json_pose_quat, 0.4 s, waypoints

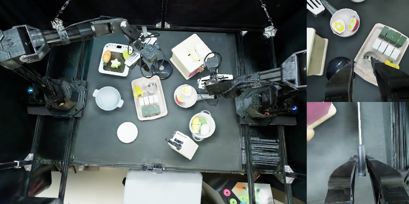R 128 -280 48, 53 -37 -77, 0 -90 44, 11. L 101 40 192, -39 -50 -77, -75 66 -5, 25. Camera -202 23 888, 23 1 -97, 4 -100 0
{"right": {"position": [0.128, -0.280, 0.048], "rotation": [0.215, 0.938, 0.063, 0.266], "gripper": 0.011}, "left": {"position": [0.101, 0.040, 0.192], "rotation": [0.295, 0.381, -0.861, 0.162], "gripper": 0.025}}

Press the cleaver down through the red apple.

{"right": {"position": [0.128, -0.279, 0.046], "rotation": [0.214, 0.938, 0.063, 0.266], "gripper": 0.000}, "left": {"gripper": 0.026}}
